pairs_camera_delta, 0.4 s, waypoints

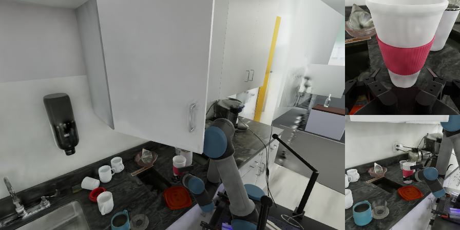R 52 409 1143, -26 15 95, 95 -11 28, 85. Camera 852, 0 -93 -37

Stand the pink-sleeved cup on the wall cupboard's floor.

position x=-6 y=-5 z=+24 rotation rx=+0.0 ry=+0.1 rz=+0.0 grip=+1
